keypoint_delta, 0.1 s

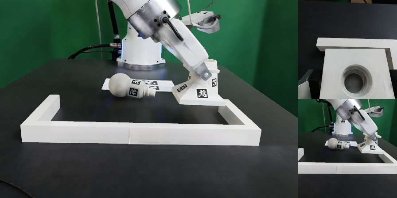R 99 101 532, 68 74 6, 9 0 -100, 55. Camera 212, 1 30 96, 100 -5 0

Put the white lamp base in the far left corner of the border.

R510531486510495454500494536
